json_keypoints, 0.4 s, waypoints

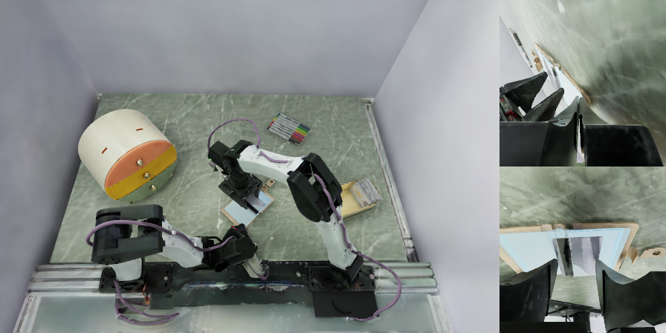R 253 -30 24, 5 -6 -100, 73 -68 8, 50. L 155 -9 15, 58 -53 -62, -46 42 -79, 0. Camera -180 10 948, 52 -4 -85, -1 -100 4
{"right": {"points": [247.1, -22.4, 143.4, 227.1, -6.6, 21.1, 278.1, -53.7, 26.5]}, "left": {"points": [84.8, 53.8, 89.1, 150.2, -5.1, 6.9, 159.3, -13.5, 22.6]}}

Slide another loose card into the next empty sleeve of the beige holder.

{"right": {"points": [261.8, -36.0, 143.2, 242.6, -21.7, 20.5, 294.2, -68.5, 26.9]}, "left": {"points": [84.9, 58.0, 84.3, 147.7, 1.6, -1.6, 157.2, -7.3, 13.6]}}
